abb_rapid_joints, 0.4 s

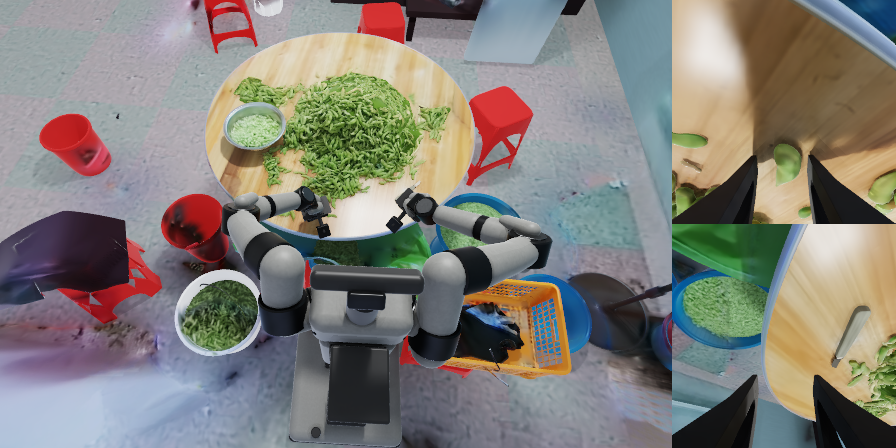R joints -54 53 -79 -107 -51 17 -62, 455 -195 116, 35 -23 -91, 68 73 8, 34. L joints -55 29 -85 -71 -50 -9 -45, 471 156 14, 23 10 -97, -40 92 0, 31. Camera -199 39 1219, 47 3 -88, 6 -100 0
T_ROB_R: MoveAbsJ [-54.1,52.6,-79.0,-107.2,-51.1,17.5,-62.0], vmax, fine, tool0;
T_ROB_R: g_MoveTo 34.4;
T_ROB_L: MoveAbsJ [-54.9,29.2,-85.0,-70.6,-49.9,-9.5,-45.2], vmax, fine, tool0;
T_ROB_L: g_MoveTo 31.3;

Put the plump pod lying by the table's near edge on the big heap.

T_ROB_R: g_MoveTo 36.2;
T_ROB_L: MoveAbsJ [-54.6,29.1,-85.1,-70.3,-50.0,-9.3,-45.0], vmax, fine, tool0;
T_ROB_L: g_MoveTo 11.1;
